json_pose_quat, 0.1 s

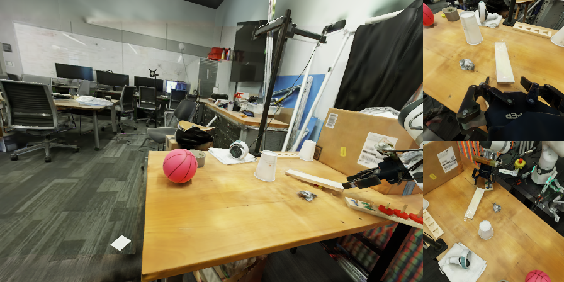R 484 -142 58, 64 34 -69, 46 -89 -1, 81. Camera 91 535 330, 91 -30 -29, -28 -95 13
{"arm": {"position": [0.484, -0.142, 0.058], "rotation": [0.099, -0.892, -0.217, -0.383], "gripper": 0.081}}

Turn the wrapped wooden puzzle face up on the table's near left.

{"arm": {"position": [0.491, -0.144, 0.063], "rotation": [0.101, -0.885, -0.225, -0.394]}}
